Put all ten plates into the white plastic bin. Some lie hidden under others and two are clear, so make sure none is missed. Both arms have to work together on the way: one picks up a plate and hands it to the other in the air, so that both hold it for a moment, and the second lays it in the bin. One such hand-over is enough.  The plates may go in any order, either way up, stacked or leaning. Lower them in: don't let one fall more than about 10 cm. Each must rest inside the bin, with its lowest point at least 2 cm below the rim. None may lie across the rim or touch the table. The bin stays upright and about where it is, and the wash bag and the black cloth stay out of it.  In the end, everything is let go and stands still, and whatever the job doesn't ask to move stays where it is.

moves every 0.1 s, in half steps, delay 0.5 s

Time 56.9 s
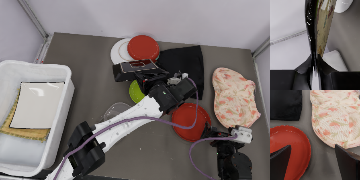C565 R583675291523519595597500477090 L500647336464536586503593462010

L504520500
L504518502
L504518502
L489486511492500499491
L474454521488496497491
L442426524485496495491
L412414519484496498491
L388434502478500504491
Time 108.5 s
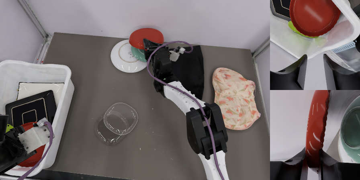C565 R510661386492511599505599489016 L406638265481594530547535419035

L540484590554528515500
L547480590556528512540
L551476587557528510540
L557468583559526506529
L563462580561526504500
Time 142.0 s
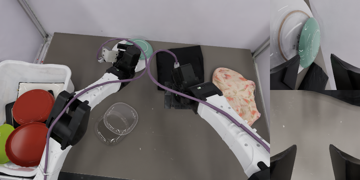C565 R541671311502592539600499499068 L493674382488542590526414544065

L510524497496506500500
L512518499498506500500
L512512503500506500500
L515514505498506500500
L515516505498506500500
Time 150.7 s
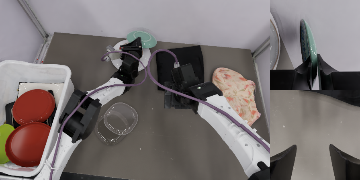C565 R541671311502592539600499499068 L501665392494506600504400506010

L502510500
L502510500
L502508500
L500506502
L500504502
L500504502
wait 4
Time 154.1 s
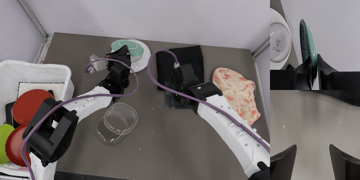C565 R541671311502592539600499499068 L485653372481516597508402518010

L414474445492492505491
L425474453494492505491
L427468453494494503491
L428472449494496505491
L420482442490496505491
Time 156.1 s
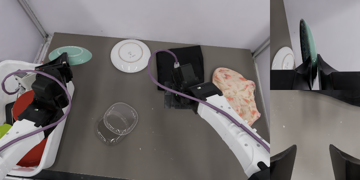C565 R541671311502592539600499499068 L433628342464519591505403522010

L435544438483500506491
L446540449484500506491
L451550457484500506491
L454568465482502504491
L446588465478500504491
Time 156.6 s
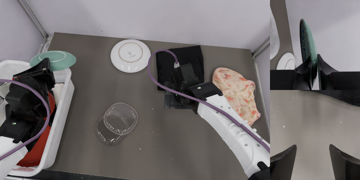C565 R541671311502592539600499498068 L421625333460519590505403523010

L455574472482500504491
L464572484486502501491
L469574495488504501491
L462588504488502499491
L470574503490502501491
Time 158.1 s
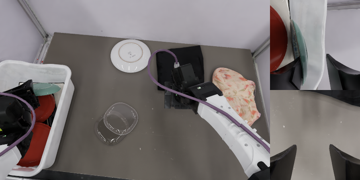C565 R540671311501592540600499498068 L396655323453539580503411545050

R426524524497508492500 L496524482455500509500
R441522516497506492500 L498524480463500508500
R441526510497506492500 L501534472457502509500
R443528512497506492500 L501542468451502509500
R432526521499508492500 L501538472449502509500
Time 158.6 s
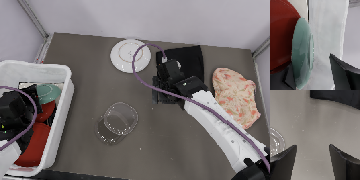C565 R527667317499590543600502498068 L396662321454552571505421561061

R418532521499506492500 L499510456459502508500
R415538513499506490500 L499492432468502505500
R434538507499506490500 L496484422475500507500
R442540504501508488500 L494458422483500506500
R446538504501508488500 L493442428486500505500
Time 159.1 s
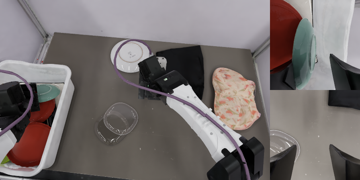C565 R514667321499589546600503497068 L395661322453561563506431572061

R450536507503508490500 L491448435486500505500
R454554503503508490500 L492452443484500504500
R465568496503506488500 L497464452482502504500
R470570499503506488500 L498474460480502502500
R472566505505506489500 L500484462480502502500
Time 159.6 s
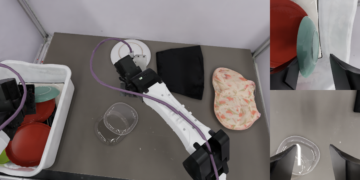C565 R497669325499587549600503497068 L396655316453567557507438578061

R477550510505506493500 L500498464482502502500
R487546513506504495500 L501506468484502502500
R491540515506504495500 L501512470484502502500
R496540517506504495500 L499506474486502501500
R499548512503502494500 L500502476488502501500
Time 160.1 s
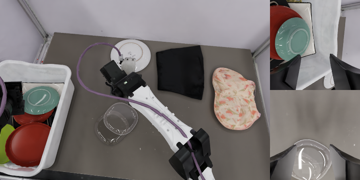C565 R487675325502586551600501495068 L395641312451566557507438578061

R501556510501502492500 L498502478488502503500
R505562508499502492500 L500508478488502501500
R505560508499502492500 L500508478488504501500
R505556506499502492500 L500510480488502501500
R507548505499502492500 L500512480488502501500
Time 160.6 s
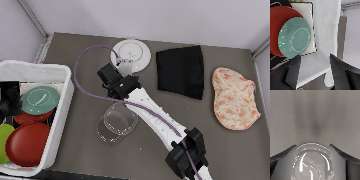C565 R485677326502584554600502494068 L395639310451567556507439579061

R507542505499502492500 L502514482488504501500
R508544503499502490500 L502516482488504501500
R508542503499502490500 L502518482488504501500
R508542503499502490500 L502516484490502501500
R508540501497502492500 L501512488492502501500
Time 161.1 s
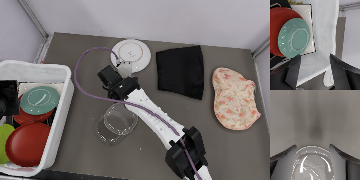C565 R485680327501584554600503494068 L395637310451567556507439579061

R506528499497500494500 L501508492
R504510500 L499506494
R500496502
R498492504
R500492502
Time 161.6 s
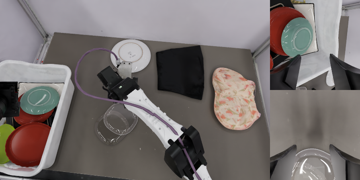C565 R485685328504584554600500493068 L395638308451569554508442581061

R500492500
R498492500
R500492500
R500494500
R498494500
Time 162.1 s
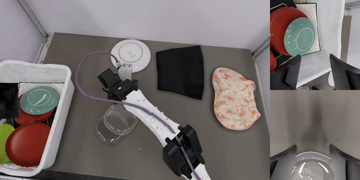C565 R486687327505584553600498493068 L395638307451569553509444582061

R500494500
R500494500
R500494500
R498494500
R498494500
R498494500
R500494500 L523500490493512507500
R500494500 L546502477485526514500
R500494500 L563504463478536518500
R498494500 L571506450470542523500
R498496500 L562510443467540528500
R500494500 L556514442465540532500
R498496500 L552512442467542532500
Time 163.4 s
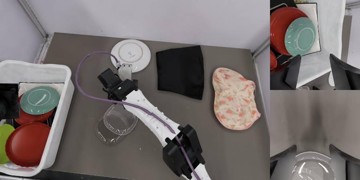C565 R486687327505584553600498493068 L396639307452570553511444582061

R498496500 L546508443469542533500
R498494500 L542506441471542533500
R500496500 L540506442471542535500
R500496500 L538504444473542535500
R500496500 L536504444473542535500
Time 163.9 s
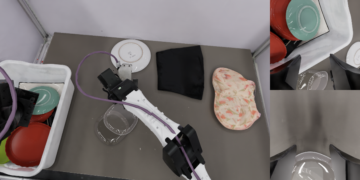C565 R486687327505584553600498493068 L411639301460572557539457581061

R500496500 L535500446475540535500
R500496500 L531498449477542535500
R500496500 L529494451482542536527
R498496500 L528492455484542536527
R500496500 L529490455484542536520
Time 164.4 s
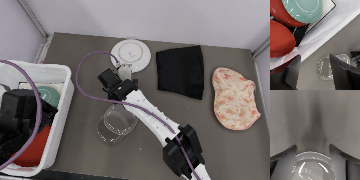C565 R486687327505584553600498493068 L423641292467575557568477570061

R498496500 L528490457484542536500
L526492459486542536500
R498496500 L526494459486544536500
L522494462490542535500
R500496500 L519492468491536533500
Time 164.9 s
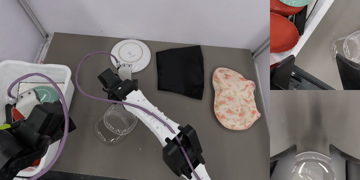C565 R486687327505584553600498493068 L433643282473578557588496547087

L511490475495530529500
L501486488498518522500
L499486492500516520500
L499486494502514520500
L503486492502516520500
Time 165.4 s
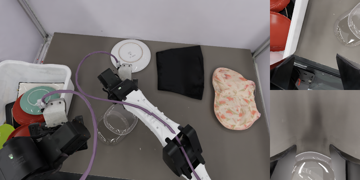C565 R486687327505584553600498493068 L441645274478580556597513519088

L503486494502516518500
L503486494502516518500
L504486496502516518500
L502486496502512518500
L496484500503508514500
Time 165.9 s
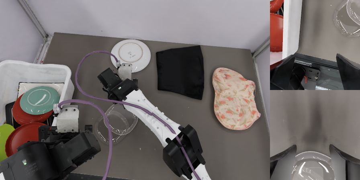C565 R486686328505584554600499493068 L445646270480580556598521505088

L492482505505504512500
L491480507505502510500
L491480507505502510500
L491480507505502510500
L492484505505502510500
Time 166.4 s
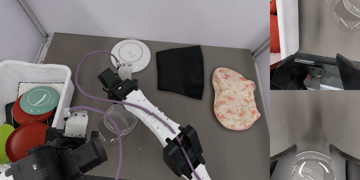C565 R485686328505584554600499493068 L447647268481581556596526495088

L492492503503502508500
L494498501503502506500
hold
hold
hold
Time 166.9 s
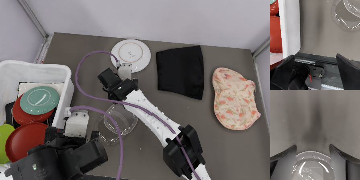C565 R485686328505584554600499493068 L447645269480579557596528495088

hold
L517508488497514506500
L532516475493528513500
L545526467490540521500
L547532467489544525500
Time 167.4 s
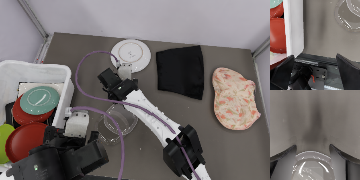C565 R486686327505584554600499493068 L446644269478578558595531495088

L543540471489544525500
L543544473491546525500
L545552473490546523500
L547558473491548525500
L547562473493548525500
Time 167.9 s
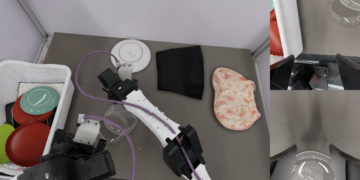C565 R486686327505584553600499493068 L451646265482578560591536480088

L547562473493548525500
L547564471492550523500
L545564471494550523500
L543566469495550525500
L541566470497548524500
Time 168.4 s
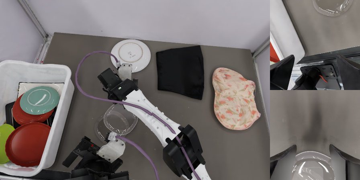C565 R486686327505584553600499493068 L460652260487578561574549453088

R498508496 L539566472497548524500
R495516492 L535566472497548524500
R493522491 L534564474498550524500
R489522493 L532564477500550524500
R485516495 L526564481500550524500
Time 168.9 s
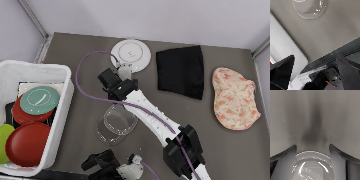C565 R486686327505584553600499493068 L469662255494578562546557432088

R482512498504500504500 L523562488503550526500
R480508500507500505500 L516554498502536518500
R482512500504500504500 L511548505501522510500
R486514499 L505546512500510502500
R486514499 L501544514
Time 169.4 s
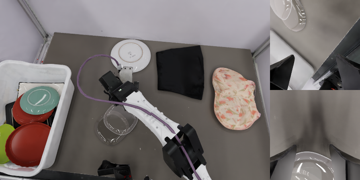C565 R487690325507586551600496493068 L475672249501578562513562423088

R486516499 L499544514
R488516497 L497536512
R488518497 L497532510
R488520497 L495530511
R488520497 L493532511
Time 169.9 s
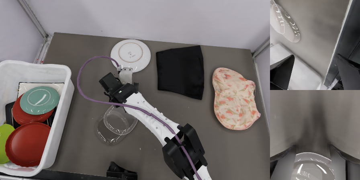C565 R487691325506585553600498493068 L478681248506578563492563423088

R490522497 L491534513
R490522497 L491532511
R489522495 L491526509
R489522495 L491520507
R491522495 L491516507
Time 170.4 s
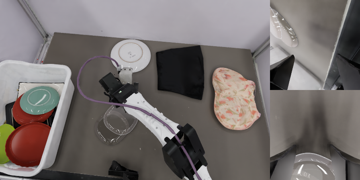C565 R486691326505585553600498493068 L479684249507578563492563423088

R491522495 L489514507
R491522495 L487514507
R493520495 L488512505
R498520496 L494508503
R502520498 L498504500
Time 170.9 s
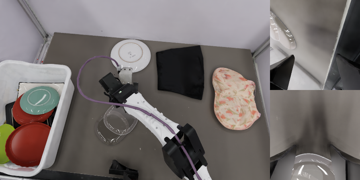C565 R486691326505584553600498493068 L479687250507577563492563423088

R506520501
R506518501
R506518501
R506518501
R506516501
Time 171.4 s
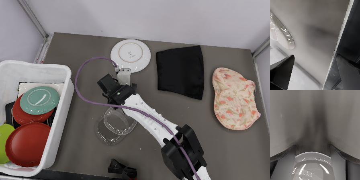C565 R484691325504584554600499494068 L478689251506577563492563423088

R506516501
R506516499
R504516500
R504516500
R506516499
R506516499
R504516498
R504516498
R502516498
R497510488
R490502477494500499500
R481504452486500499500
R472504428480500500500
R470506401472498501500
R467506375466496500500
R472506380464494502500
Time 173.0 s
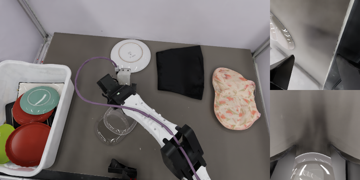C565 R484691325504584555600499493068 L478689251506577563493563423088

R480506365458492502500
R486504349452492503500
R491504356454492503500
R494504346452492501500
R502504343450492501500
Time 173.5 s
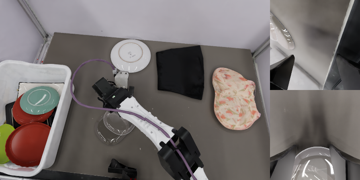C565 R481691321506584554599499489068 L478689251506578563493563423088

R507504356452494499500
R513504350456494499500
R517502355461494496500
R522502359463494496500
R517502370467494495500
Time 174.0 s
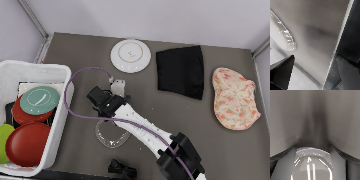C565 R477691309504589546600501490068 L478689251506578563493563423088

R517502388472496497500
R520500397474496497500
R518500404476496497500
R518500418476496497500
R518500422477496496500
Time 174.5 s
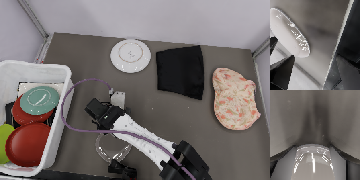C565 R477691293502593537600502491068 L478689251506578563493563423088

R518500424477496494500
R518500420477496494500
R520500418477494494500
R519500416477494494500
R520500422477494494500
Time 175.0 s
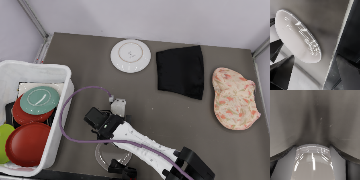C565 R477691286501593535600502491068 L478689251506578563493563423088

R519500432477494494500
R520500438477494494500
R520500438477494494500
R520500438477494494500
R520500438477494494500
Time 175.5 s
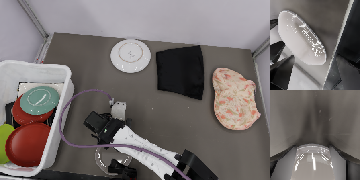C565 R478691283501593536600502491068 L478689251506578563493563423088

R520500438477494494500
R520500438477494494500
R520500438477494494500
R520500438477494494500
R518500438477494494500
R520500438477494494500
R520500438477494494500
R520500438477494494500
R500500500500500500500
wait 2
R501500494
R501500492496498496500
R501498488493496495500
R504498481491496495500
R505498473489494495500
R509498467491494495500
R510498463489494495500
R512498459489494495500
R513498452489494495500
R515498448489494495500
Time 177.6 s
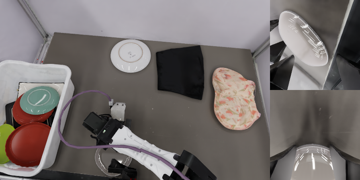C565 R478691282502594535600501491068 L478689251506578563493563423088

R515498446489494495500
R515498446487496495500
R513498448485496495500
R513498448483496496500
R513498448483496496500
R513498448483496496500
R513498448483496496500
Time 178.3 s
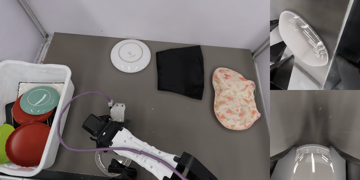C565 R478691282502592538600501491068 L478689251506578563493563423088

R513498448481496496500
R513498448481494496500
R513498448481494496500
R513498448481494496500
R513498450483496496500
R513498450483494496500
R513498450483494496500
R513498452483494496500
R514498458483496496500
R515498466485496495500
R515498470487496495500
R515498472489496495500
R512498481491498495500
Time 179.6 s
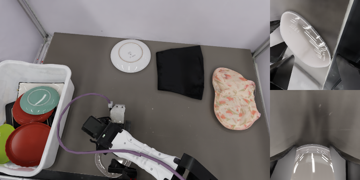C565 R477691280502593538600501492069 L478689251506578563493563423088

R511496491496498496500
R511496493
R512496495
R512496495
R510498495
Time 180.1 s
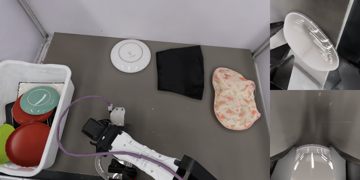C565 R478692277502594533600501492069 L478689251506578563493563423088

R510496497
R508496497
R508496497
R508496497
R508498497
R508498499
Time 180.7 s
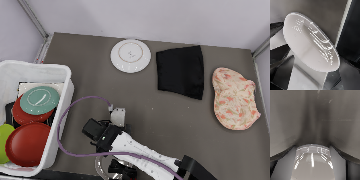C565 R478692276502595532600500492069 L478689251506578562493562422089

R506498499
R506498499
R506498499
R506498499
R504498500
R504498500
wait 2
L494494503512500501500
L492492503522500500500
L492484501536500500488
R498500504 L490478499550498501488
R495502507 L488474499559496502479
R495502507 L490466501564496499486
R493502507 L496460502560496494473
R493502507 L498456502557496492482
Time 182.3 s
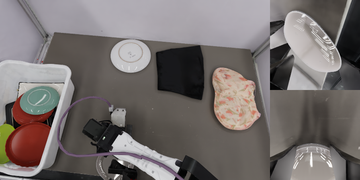C565 R480691275504595531600498494069 L479688250509575565494566425086

R491502507 L496460504550496495469
R489500509504504504500 L499458506546498495480
R485498512505504506500 L497466506534498496460
R483498514507504505500 L498470502524500498470
R484482518505504506500 L500470504516498496478
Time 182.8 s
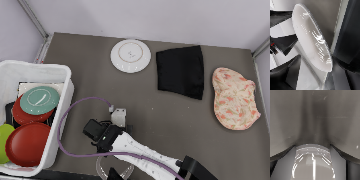C565 R480691274505595530600497495069 L477685247508552585494585448049

R486466524505502506500 L498478504506494497482
R491438533505502506500 L499478508504494500484
R496418543505502506500 L499476512500492498486
R496426543507502507500 L499484508495492494487
R525438544507500507500 L495478513493490493488
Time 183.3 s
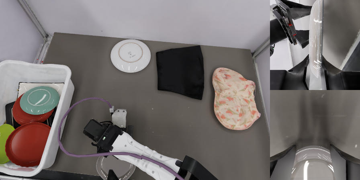C565 R481691274505596529600496494069 L477677249510530595496595470017

R554454541507498505500 L496468517493494495488
R575450541507498507500 L494462523496496498488
R577436546511496511500 L491458527
R573432547512494515500 L487456531501498508490
R567438545514492515500 L489458531503500508490
